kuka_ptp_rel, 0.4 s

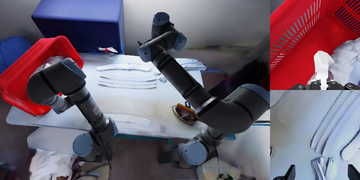R joints -51 -100 -79 -92 90 -86, 521 -60 329, 0 -1 -100, 82 57 -1, 87. L joints -48 -120 -135 62 104 42, 484 657 201, 54 82 -21, 51 -51 -69, 11. Camera -90 32 1072, 47 1 -88, 6 -100 2

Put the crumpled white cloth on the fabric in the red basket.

R: GRIP(87.5)
L: PTP_REL {A1 -1.31, A2 -1.60, A3 4.39, A4 -3.31, A5 3.45, A6 2.17}
L: GRIP(0.0)
